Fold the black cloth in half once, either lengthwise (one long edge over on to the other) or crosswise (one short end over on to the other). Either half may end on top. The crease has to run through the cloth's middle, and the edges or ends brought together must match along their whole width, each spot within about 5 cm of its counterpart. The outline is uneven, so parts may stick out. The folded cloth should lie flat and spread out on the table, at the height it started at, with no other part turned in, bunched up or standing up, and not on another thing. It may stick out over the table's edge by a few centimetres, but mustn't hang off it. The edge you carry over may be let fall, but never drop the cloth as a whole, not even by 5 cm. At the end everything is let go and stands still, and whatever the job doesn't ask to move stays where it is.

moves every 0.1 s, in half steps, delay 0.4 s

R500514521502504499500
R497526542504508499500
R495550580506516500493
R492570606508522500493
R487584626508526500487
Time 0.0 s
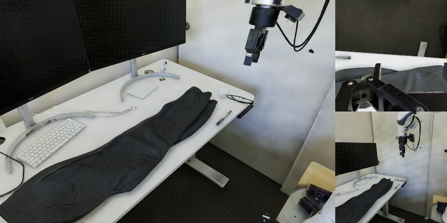C538 R568586418486596476445473421089e620510324

R484590637508530498494
R484590644510530497489
R485590646510532497495
R484590644510532499490
R486590643510532499495
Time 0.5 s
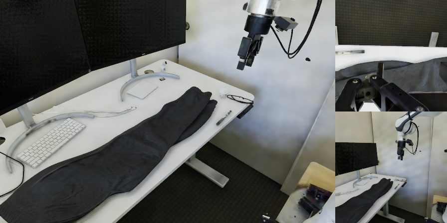C538 R568598434484597484437478426076e613510333

R487592641510532499490
R487594641512532499494
R487600639512532499490
R486604637512532499494
R485608633512532499493
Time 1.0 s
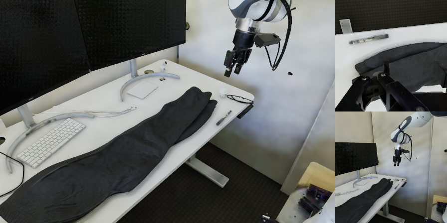C538 R566617458483598494424483437066e599516350

R485610631513532501500
R484608621511530501500
R484602613511528501500
R486580591509522502500
R485558573507518504500
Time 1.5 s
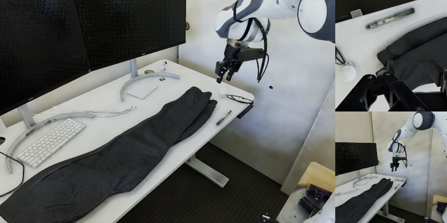C538 R565637480485599505413490451053e587527366

R485528550505512505500
R486506533504508505500
R487492522504506507500
R486488518502506508500
R487490514502506508500
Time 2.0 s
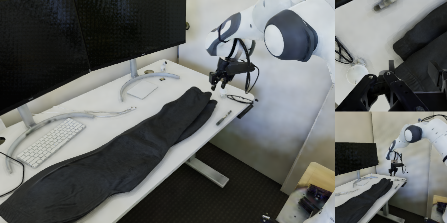C538 R565654494488599511408493461053e581540378

R489492511502504506500
R492494508
R495496505
R497498503
hold
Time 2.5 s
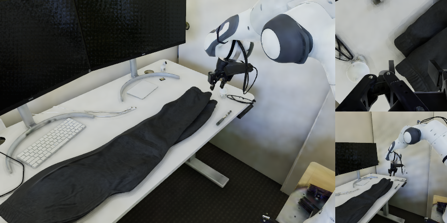C538 R564654496487598512408492463053e580542379

hold
hold
hold
R501526502
R499550504
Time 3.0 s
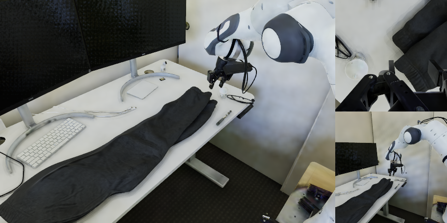C538 R563653496486598513407491463053e581543380

R500572508
R501586510
R501590512
R500586515
R500578515
R501570512502494499500
R501554510502494499500
R501540510504494499500
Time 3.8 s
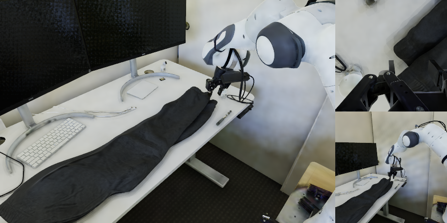C538 R563668496486598512406491466053e579549384

R501526510504494499500
R502522508504494499500
R502522506502494499460
R502520506502494499460
R504520505502494499460
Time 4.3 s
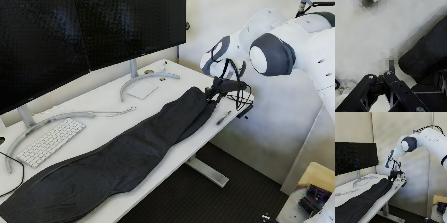C538 R562677497486598512406491466053e579555387

R509522502501494498462
R503526495501492498477
R493528491499492498488
R493528491499492498490
R493528491499492498490
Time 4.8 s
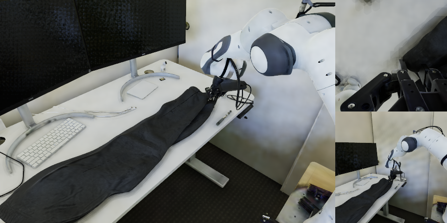C538 R563676499485598513406490467012e579555388

R493528491499492498490
R493526491499492498490
R493526491499492498490
R493526491499492498490
R493526491499492498490
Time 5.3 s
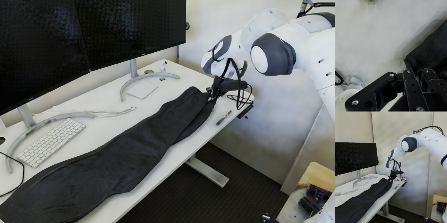C538 R563676499485598514406490467011e580555388

R493528491499494498490
R493528491499494498490
R493508490502494499490
R491490490506494500490
R488456487513492503490
R486420481518492505490
R483386467521490507490
R481360455521490509490
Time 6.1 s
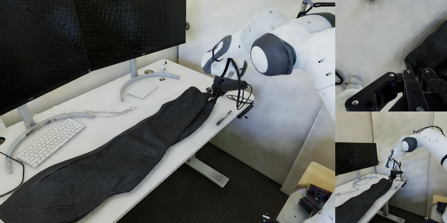C538 R563676499485598514406491466010e580553387

R480366443517490510490
R480382437515488508490
R485416440510490506490
R491444446507490502490
R498470457504492499490
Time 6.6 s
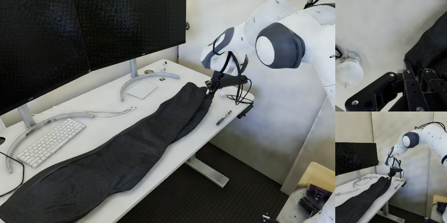C538 R559660501481595526408492462010e580546382

R502486464502492499490
R504494468501494498490
R504494470501494498490
R502492470501494498490
R501492473502492499490
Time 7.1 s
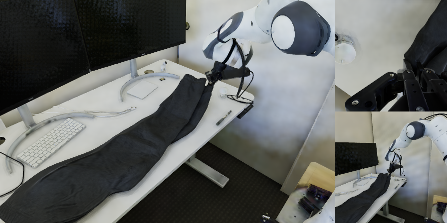C538 R557650497477593530409490460010e583536375

R501492473500494500490
R502492477
R502496485
R500498494
hold
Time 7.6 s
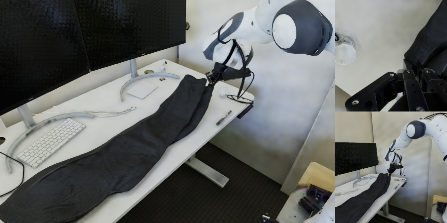C538 R557650495477592530410492458010e583535374

R501504504
R501504504
R501504504
R501504504
R500504506
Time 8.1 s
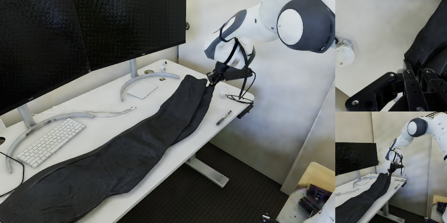C538 R557648493477593530410491457010e584533373

R500504506
R500504506
R500504506
R500504506
R500504506
R500504506
R500504506
R500502506
R499502504
R497500505
R497498505
R488472493505498503490
R476448482507494504490
R458414462514488506490
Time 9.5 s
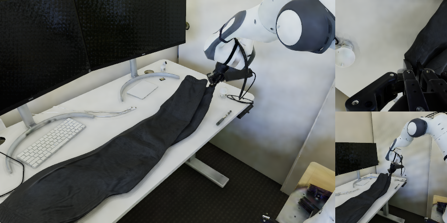C538 R557649493477593530410491457010e584533373

R447384442517484510490
R438358418518482512490
R434342398518480512490
R439330392515480510490
R448326394512482507490
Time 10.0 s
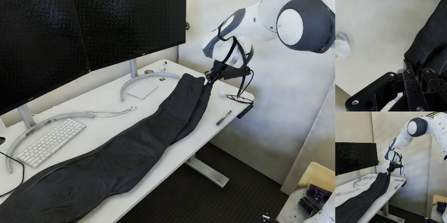C538 R552643493474591533412492453010e584530369

R457326398509484504490
R462330401505490503490
R459338397502492501490
R455346396502492501490
R445358391502492501490
